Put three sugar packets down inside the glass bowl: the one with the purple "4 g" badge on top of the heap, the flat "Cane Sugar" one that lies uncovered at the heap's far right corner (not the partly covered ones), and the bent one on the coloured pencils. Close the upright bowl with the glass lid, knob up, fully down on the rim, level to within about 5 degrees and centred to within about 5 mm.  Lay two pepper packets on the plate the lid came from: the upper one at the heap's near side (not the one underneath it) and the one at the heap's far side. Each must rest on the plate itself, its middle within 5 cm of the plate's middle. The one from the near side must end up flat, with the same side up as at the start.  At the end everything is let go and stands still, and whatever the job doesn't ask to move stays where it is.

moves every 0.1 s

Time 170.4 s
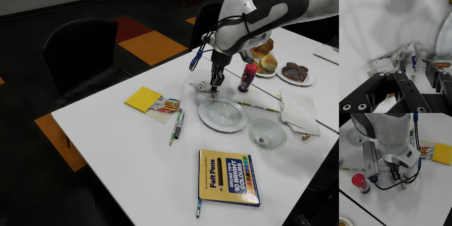C544 R556643436499600500498500400036e611519348

hold
hold
hold
hold
hold
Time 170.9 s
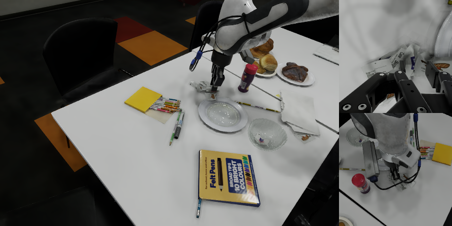C544 R556643435500600500498500400036e611519348

hold
hold
R498488504500504500518
R498477507499507500518
R498478509498515500515
R498482509498521499505
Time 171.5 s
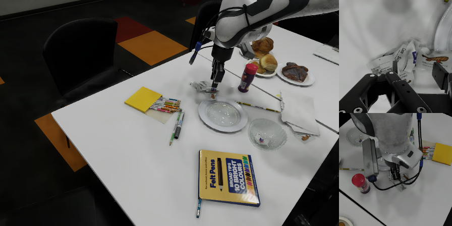C544 R555638437499600498491498400054e612519347

R498491509497525499500
R497498509497527498500
R496502511497527498500
R494506513497528498500
R494508514497528499500
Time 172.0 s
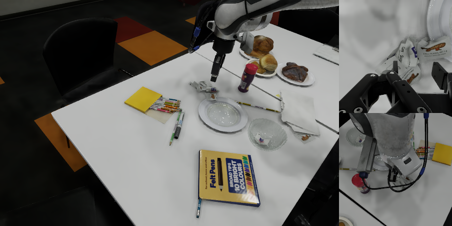C544 R555634439498600492461492408053e611521348

R494508515498528499500
R495508515498528498500
R495507515497528498500
R494507515497528498500
R494507516497528498500
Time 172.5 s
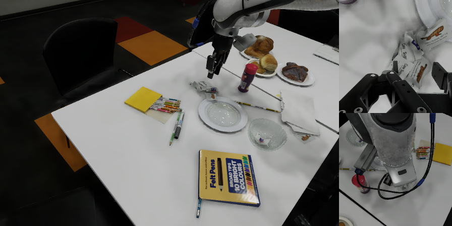C544 R554634442495599488435487425053e610527350

R495508516498529498500
R495508516498529498500
R495508515497529498500
R496508515497528497500
R497508513498521497500
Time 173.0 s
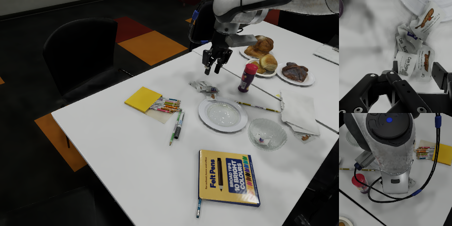C544 R553633446491598485415484450053e610534352

R498509511500514498500
R498509508501508498500
R500508506501506498500
R500507505501505498500
R501507504501505498500
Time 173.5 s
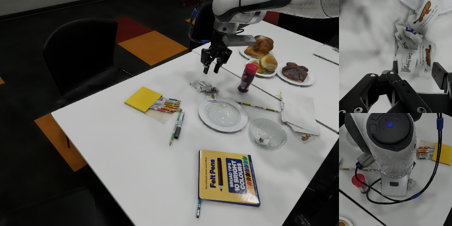C544 R552634447490598485411484457053e610538352

R501507503501503498500
R501505502
R500503502
R500501502
hold
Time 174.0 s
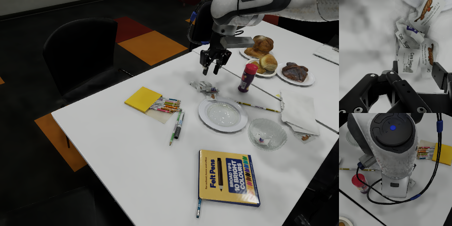C544 R552636448491599486410486459053e609540352

R502499501
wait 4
R500511498499501499500
R499520497499502499500
R499526497498503498500
R498522498
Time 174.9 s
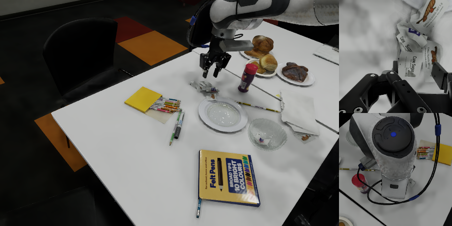C544 R552640447492598485409486460053e609542353

R497520500
R497516500500502499500
R497513500
R498512500
R498511501500502499500
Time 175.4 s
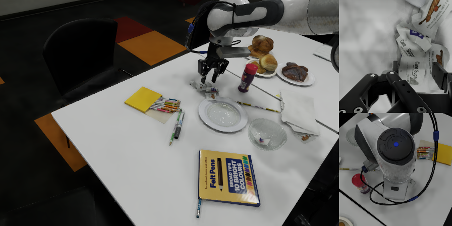C544 R552646446492598484409487462053e609548353

R498511501
R498511501
R498510500499502499500
R499507500
R499504501
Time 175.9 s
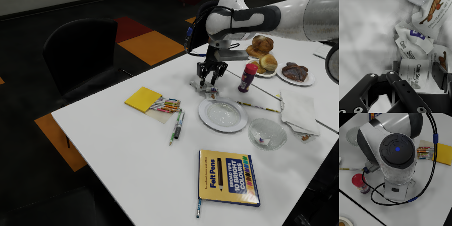C544 R551649446492598484408487464053e608552353

R499502502
R500501501
Re500503500
hold
hold
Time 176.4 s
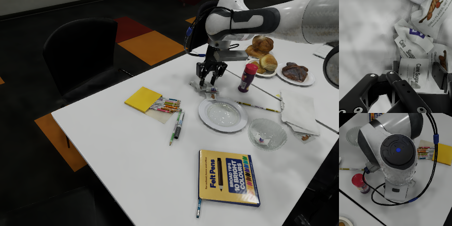C544 R551650446492598484408487464053e609554353

hold
hold
hold
hold
hold
hold
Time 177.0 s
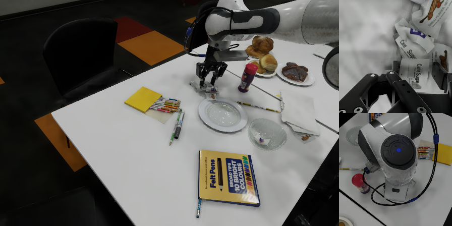C544 R551650446493598484407487464053e609555353

R500500500500500500478
R500500500500500500478
R500500500500500500482
R500500500500500500489
R500500500500500500490
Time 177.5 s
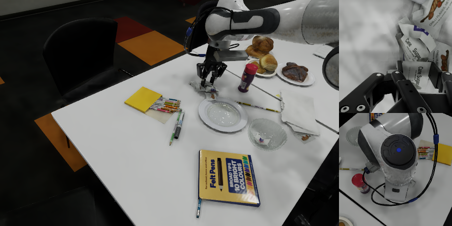C544 R551650446493598484407487464042e609554353

R500500500500500500490
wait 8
R501489501
R502477503
R504459503500498499490
R507444502500497499490
R513446491499496499490
R514460485499497499490
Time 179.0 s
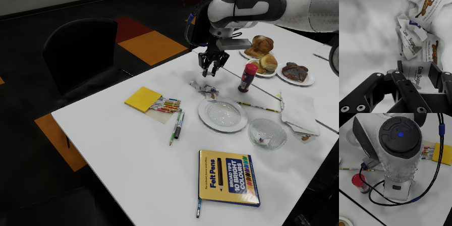C544 R552637449493599486408489463042e609547353

R520470471498495499490
R523477464498495499490
R527483453499494499490
R529486446499494499490
R531489440499493499490
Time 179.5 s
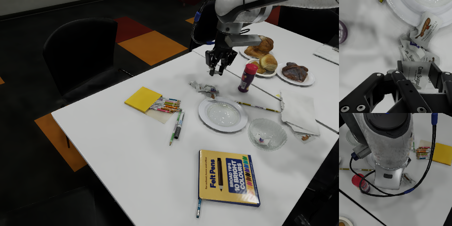C544 R557632440495599484409489461042e610526349

R525490449499494499490
R526490449500494499490
R527490448501494499490
R529491445501494500490
R524491455501495500490
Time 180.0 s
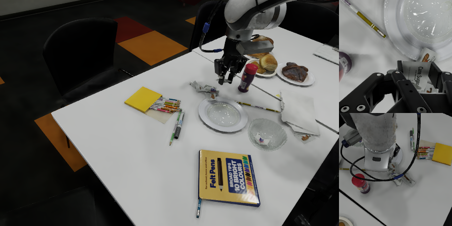C544 R565631426498598482410490458042e612510343

R525490453501495500490
R525490452502494500490
R528490447502494500490
R523490456502494500490
R524489455502494500490
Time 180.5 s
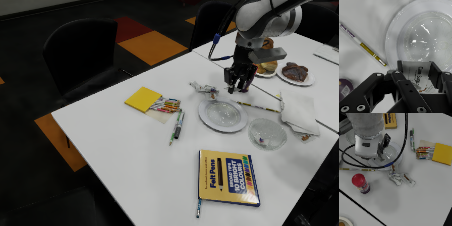C544 R571631413500598482411492455042e615499336

R525489453502494501490
R527490448502494501490
R523491458502495501490
R524490456502495501490
R524490454502494500490
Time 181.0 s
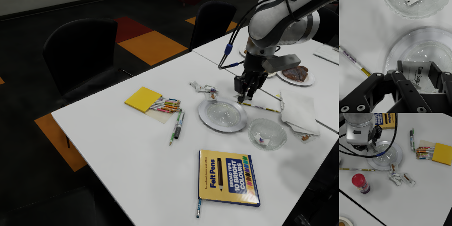C544 R578630401501598482413492452042e618491330

R527491449502494500490
R522491458502495501490
R523490457502495501490
R525490455502494501490
R527490450503494501490
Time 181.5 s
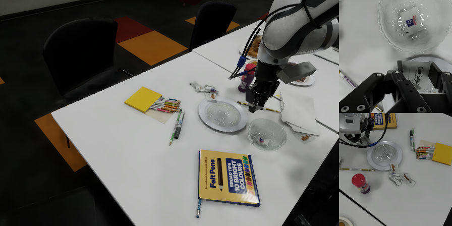C544 R584630388503598481414493449042e622485323

R522491459503494501490
R522495457503495501490
R523500456502494501490
R524504455502494501490
R520502463502495501490
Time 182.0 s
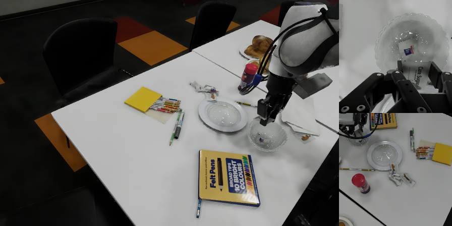C544 R591631375505598481416494446041e624480317

R515507474502496501490
R510510483503497502490
R508514488503497502490
R506515490502497502490
R505516491501497502490
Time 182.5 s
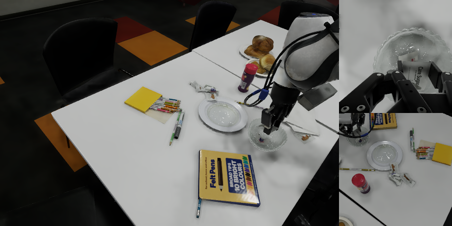C544 R593636371505598483417495445041e624480317

R504514492501497502490
R503513493501498502490
R502511493501498502490
R502510493501498502490
R502510493501498502490
